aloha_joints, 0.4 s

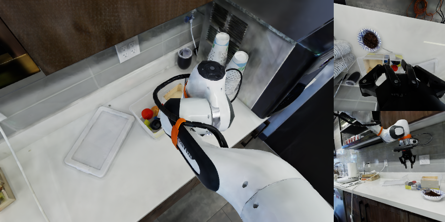R joints -7 14 -17 -104 10 128 -34, 623 -237 221, 18 0 -98, -9 100 -2, 45. Camera 360 50 911, 41 -32 -85, -60 -80 0
[-0.114, 0.242, -0.295, -1.814, 0.171, 2.227, -0.588, 0.51]

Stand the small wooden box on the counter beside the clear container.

[-0.176, 0.452, -0.270, -1.560, 0.270, 2.202, -0.667, 0.51]
